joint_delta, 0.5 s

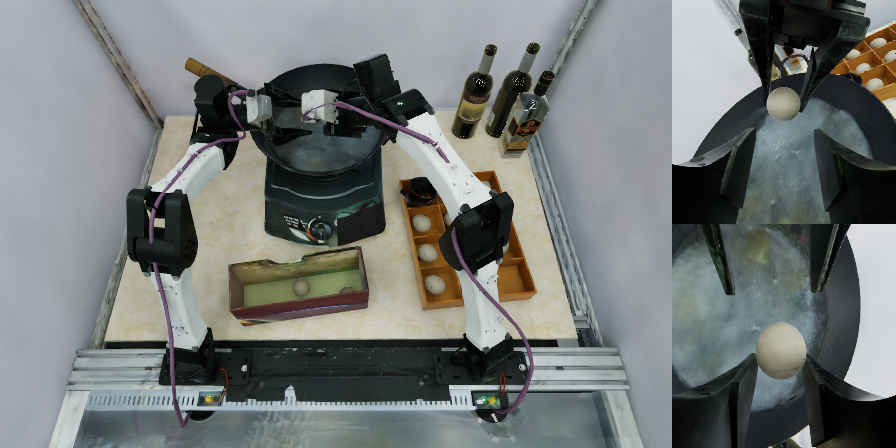R joints 29 122 131 -46 -21 -65, 497 3 267, 46 68 -57, 79 -2 61, 40. L joints -8 116 93 29 79 23, 482 69 286, 5 -100 2, -88 -6 -47, 57. Camera -154 -25 959, 48 3 -88, 0 -100 -4

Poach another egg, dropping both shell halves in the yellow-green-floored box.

R500497499502502500489 L465514527476461512501
